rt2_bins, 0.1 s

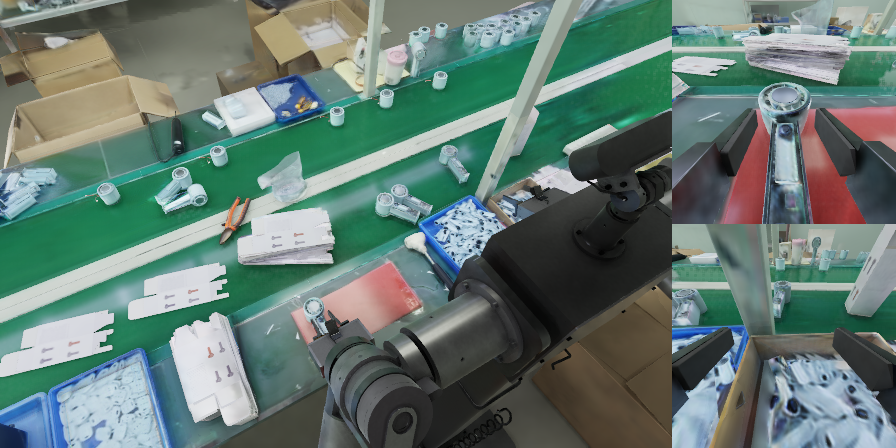R 365 -419 125, 92 0 -39, 0 -100 0, 80. L 306 322 72, 93 0 -38, 0 -100 0, 45. Camera -120 513 1137, 52 -29 -80, -48 -88 0

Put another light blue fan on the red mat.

0 128 128 128 128 128 128 0 128 128 133 128 128 128 109
